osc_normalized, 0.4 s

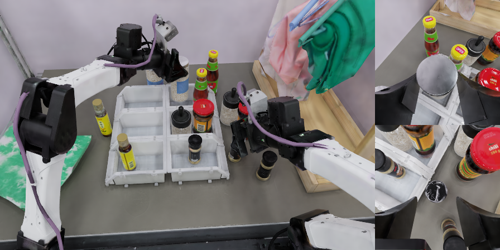R 287 -201 117, 70 38 -60, 47 -88 -1, 72. L 518 -30 205, 45 -85 -27, -88 -47 1, 60. Camera -197 -7 765, 64 -4 -76, -6 -100 0

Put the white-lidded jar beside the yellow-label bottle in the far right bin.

[0.029, 0.013, -0.045, -0.001, 0.005, 0.004, -0.70, 0.000, 0.000, -0.144, -0.002, -0.004, -0.006, 0.56]
